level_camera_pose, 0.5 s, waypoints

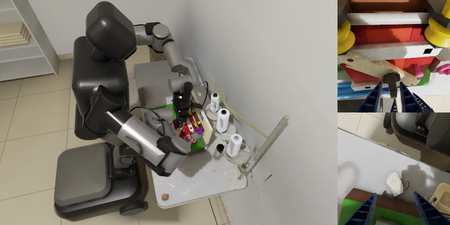R -63 1024 521, -6 100 -4, -59 0 80, 55. L 55 927 608, 0 99 -13, 29 -12 -95, 25. Camera 1085, 0 80 59, 100 0 0
R484756380494600496441500580055 L514732402500599487529488405025

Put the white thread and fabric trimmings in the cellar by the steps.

R484760381494600496441500580055 L514732403500599488529488405014
